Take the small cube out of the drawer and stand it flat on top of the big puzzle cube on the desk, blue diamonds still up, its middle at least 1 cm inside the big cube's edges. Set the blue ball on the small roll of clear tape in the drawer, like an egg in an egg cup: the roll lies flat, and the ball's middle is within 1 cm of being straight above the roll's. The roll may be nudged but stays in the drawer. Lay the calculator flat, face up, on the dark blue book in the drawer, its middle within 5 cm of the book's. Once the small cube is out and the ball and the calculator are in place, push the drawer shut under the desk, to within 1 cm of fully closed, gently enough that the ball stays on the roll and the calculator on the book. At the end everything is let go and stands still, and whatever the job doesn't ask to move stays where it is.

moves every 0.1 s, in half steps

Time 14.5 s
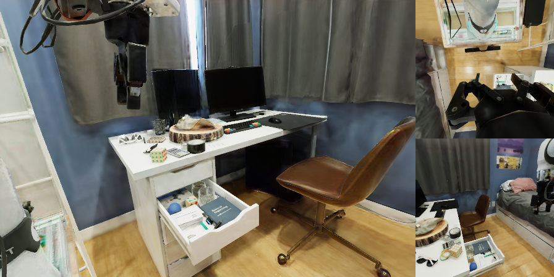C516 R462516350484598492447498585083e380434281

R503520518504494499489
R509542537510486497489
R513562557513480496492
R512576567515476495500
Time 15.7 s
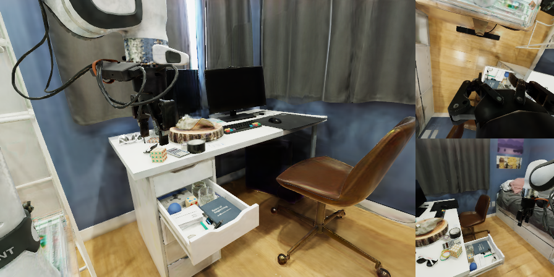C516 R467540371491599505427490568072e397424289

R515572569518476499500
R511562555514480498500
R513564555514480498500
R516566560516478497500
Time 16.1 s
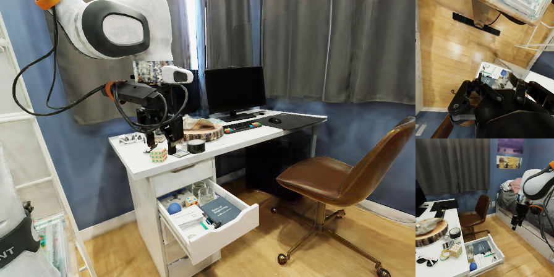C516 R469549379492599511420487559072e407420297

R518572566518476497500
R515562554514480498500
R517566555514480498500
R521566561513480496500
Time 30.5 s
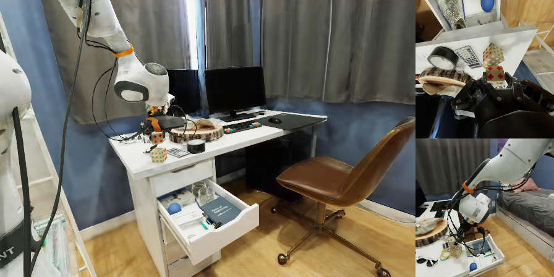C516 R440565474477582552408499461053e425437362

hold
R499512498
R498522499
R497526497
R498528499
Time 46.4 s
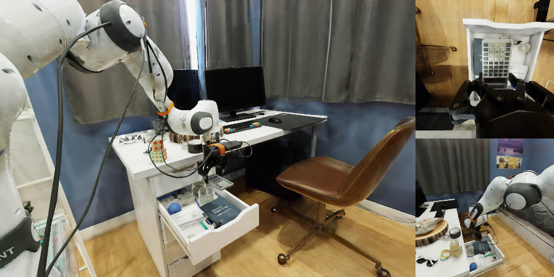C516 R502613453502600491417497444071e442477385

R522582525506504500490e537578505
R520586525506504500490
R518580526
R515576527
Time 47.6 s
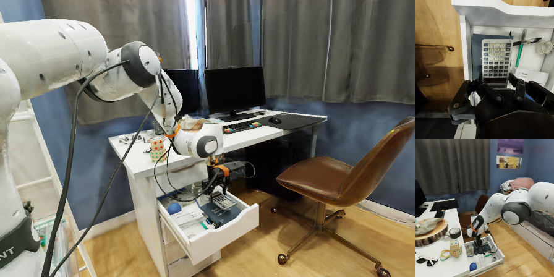C516 R504637453502600493417497444071e448497386

R505532522
R505530522
R506522521
R506516521
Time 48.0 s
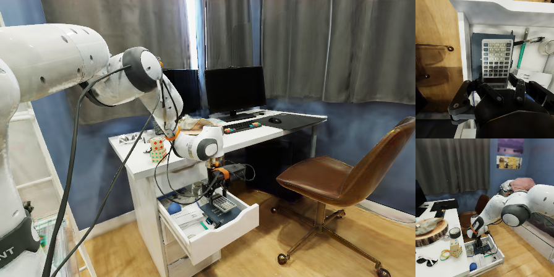C516 R505640453502600492417497444070e448500386

R505512522
R504510520
R504510520
R503510516
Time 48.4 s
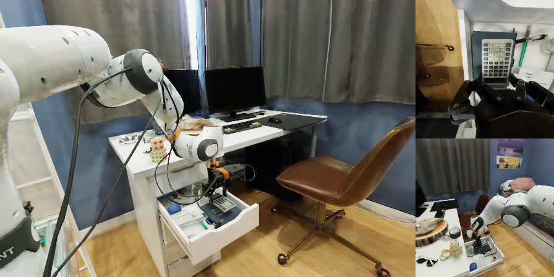C516 R505640455502600494416498445070e448501386

R505508509
R504504505
hold
hold
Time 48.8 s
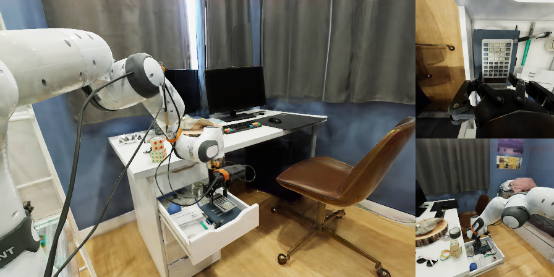C516 R505641456502600495416499446070e449503386

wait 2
R499498496
R499498496
R499498496
R499498496
R499498496
R499498496
R501510496
R501518496
R503524497
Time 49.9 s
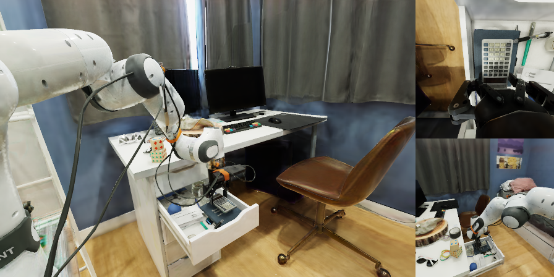C516 R505642456502600494416499446070e449503386

R504528499
R505528503
R506528506
R505526509
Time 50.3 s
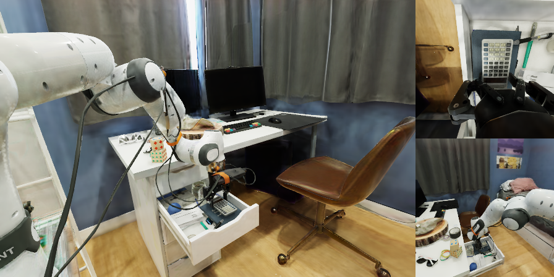C516 R505645455502600494416498446070e449506385

R505526509
R503520510
R503514510
R503508510
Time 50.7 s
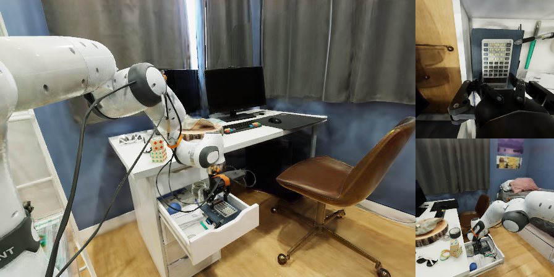C516 R506647455502600494416499446070e450508385

R503506510
R502504506
R501504502
hold
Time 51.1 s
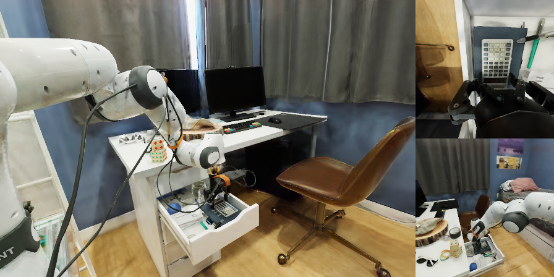C516 R506648456503600495416500446070e450510385

hold
hold
hold
hold
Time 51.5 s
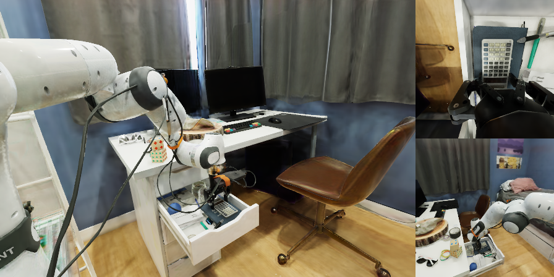C516 R506648456502600495416499446070e450510385

hold
R499498498498500501514
R499498498498500499510
R500498500498500499510
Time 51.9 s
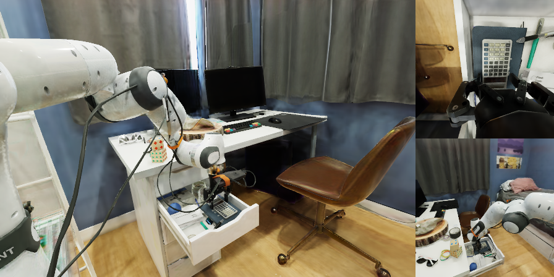C516 R506648456502600494416499446077e450510385

hold
hold
hold
hold
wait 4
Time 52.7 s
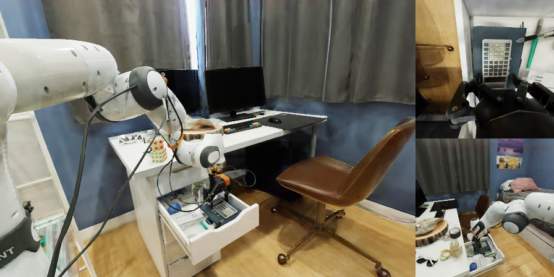C516 R506648456502600493416498446081e450510385

R503476497
R503450495
R491420492501500504491
R475394487502500508491
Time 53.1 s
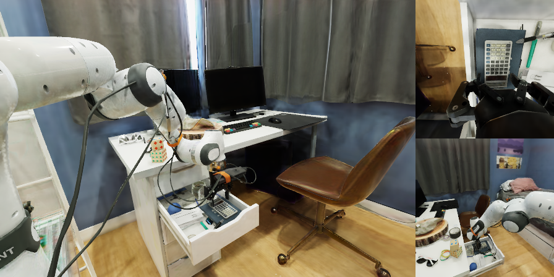C516 R507644457504600494416500446074e450507385

R443398478506498521494
R413410470509496535500
R408436467509496537500
R396452467513494542500
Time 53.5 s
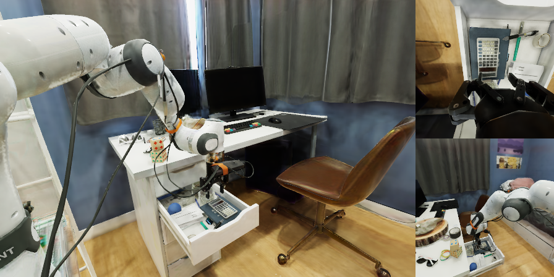C516 R500634456494600496416492446071e450494385

R390462469514494544500
R396466473515494541500
R392472481515492543500
R389476486517492543500
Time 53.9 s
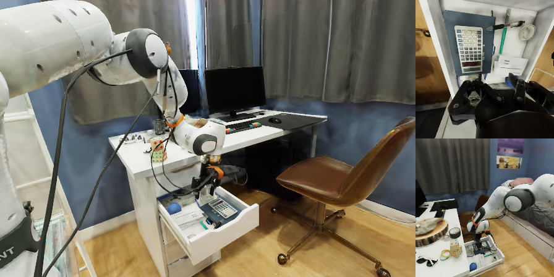C516 R489633453478598499419481444071e454488383

R397478492516492539500
R404482494516494537500e543476470
R415484497516494533500e542482473
R425484500516496531500
